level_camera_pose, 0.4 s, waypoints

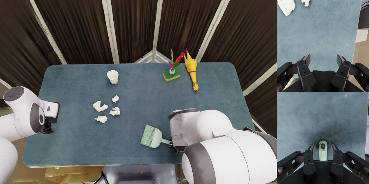R 197 1053 230, -32 94 11, -31 0 -95, 40. L -433 879 290, 0 100 0, 3 0 -100, 66. Camera 1074, 0 88 47, 100 0 0
R549763308468594511469500405040 L392720323500600500503500400066

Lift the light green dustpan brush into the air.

R549762307468594511469500405000
